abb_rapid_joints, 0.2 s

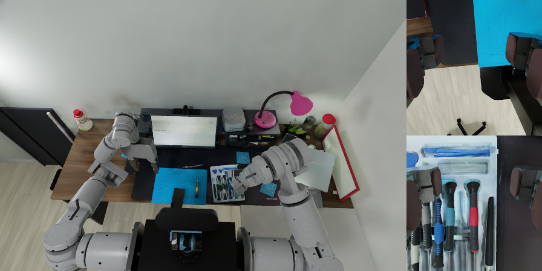R joints 37 115 97 108 165 7 -145, 510 -238 33, 40 4 -91, 7 -100 -2, 101. L joints -150 -89 129 -110 -66 142 -77, 440 271 207, 0 0 -100, -13 -99 0, 95. Camera -104 -39 1334, 57 1 -82, 3 -100 1
T_ROB_R: MoveAbsJ [37.5,115.2,96.5,107.9,165.1,7.1,-145.0], vmax, fine, tool0;
T_ROB_R: g_MoveTo 100.9;
T_ROB_L: MoveAbsJ [-149.6,-89.2,129.4,-109.9,-66.1,142.3,-77.0], vmax, fine, tool0;
T_ROB_L: g_MoveTo 94.6;

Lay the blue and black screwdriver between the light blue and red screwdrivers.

T_ROB_R: g_MoveTo 100.7;
T_ROB_L: g_MoveTo 96.9;
